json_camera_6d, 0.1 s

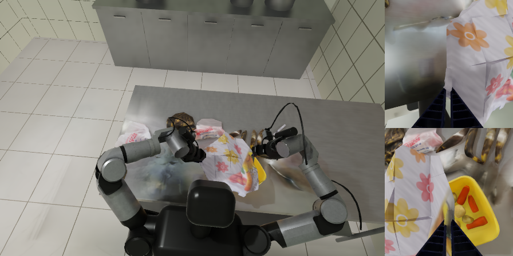R 321 144 1115, -31 20 93, 94 22 27, 9. L 40 172 1090, 39 38 84, 92 -15 -36, 9. Camera 1217, 2 -57 -82
{"right": {"position": [0.321, 0.144, 1.115], "rotation": [0.153, -0.955, 0.252, 0.938, 0.221, 0.268], "gripper": 0.009}, "left": {"position": [0.040, 0.172, 1.090], "rotation": [0.012, -0.915, 0.404, 0.919, -0.149, -0.365], "gripper": 0.009}}

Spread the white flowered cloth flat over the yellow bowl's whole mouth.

{"right": {"position": [0.335, 0.145, 1.117], "rotation": [0.144, -0.956, 0.255, 0.938, 0.214, 0.272], "gripper": 0.000}, "left": {"position": [0.054, 0.174, 1.089], "rotation": [0.013, -0.916, 0.402, 0.918, -0.148, -0.367], "gripper": 0.000}}
